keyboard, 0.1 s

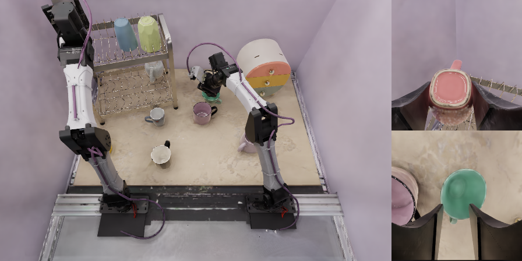R 72 838 690, -42 83 37, 30 -26 92, 36. L -441 459 702, -55 -5 83, 83 0 56, 55. Camera 954, 1 87 49, 100 -1 0

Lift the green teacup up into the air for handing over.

R> a1 f9 w1 x1 L> f13 k2 l1 x40
